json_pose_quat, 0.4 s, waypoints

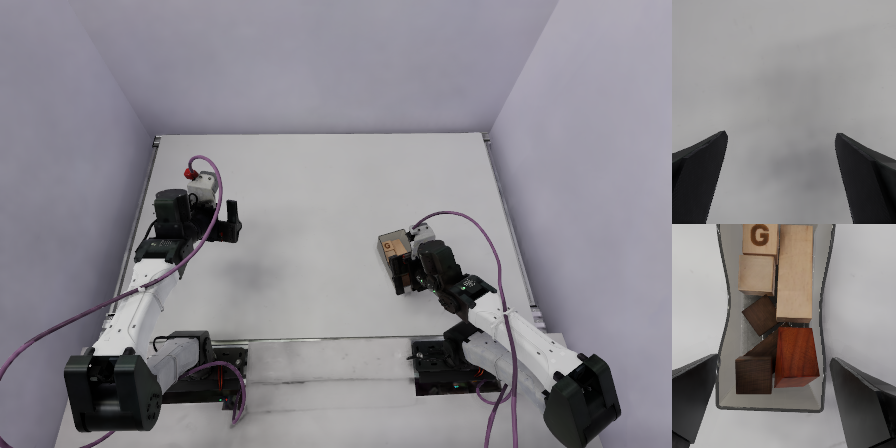R 204 -217 65, 67 21 -71, 30 -95 1, 90. L 310 263 168, 78 -25 -57, -25 -96 8, 91. Camera -166 18 952, 51 -4 -86, -4 -100 3
{"right": {"position": [0.204, -0.217, 0.065], "rotation": [0.055, -0.915, -0.143, -0.374], "gripper": 0.090}, "left": {"position": [0.310, 0.263, 0.168], "rotation": [0.094, 0.882, -0.094, 0.453], "gripper": 0.091}}

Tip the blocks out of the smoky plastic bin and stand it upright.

{"right": {"position": [0.208, -0.214, 0.048], "rotation": [0.058, -0.913, -0.133, -0.382]}}
